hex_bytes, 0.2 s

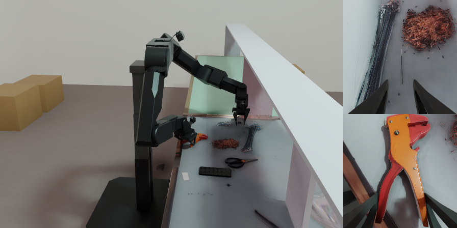R 97 781 1689, 31 87 38, 77 1 -64, 72. L 409 726 1817, -9 82 -56, -99 0 17, 40. Base. Camera 798, 0 34 94, 100 0 0

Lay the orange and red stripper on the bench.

7F28367E08018167F848B800800800800800800997800800800
